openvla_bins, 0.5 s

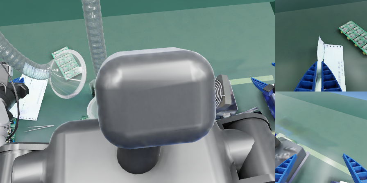R 467 -68 1072, -48 -39 79, 81 -53 24, 102. L -467 -44 1162, 4 -44 90, 100 4 -2, 9. Camera 1124, 0 -41 -91

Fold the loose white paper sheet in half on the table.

128 128 128 128 128 128 255 147 133 136 128 125 118 10
